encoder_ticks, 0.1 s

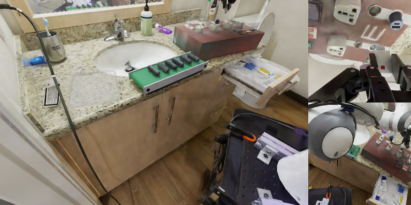R joints -24 35 -37 -90 -12 138 65, 672 382 184, 51 -20 -83, 37 93 0, 24. Camera -309 314 354, 65 30 -70, 45 -89 4
1770,2451,1628,1026,1910,3615,2790,24

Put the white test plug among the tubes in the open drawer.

1704,2400,1661,1010,1985,3579,2722,0
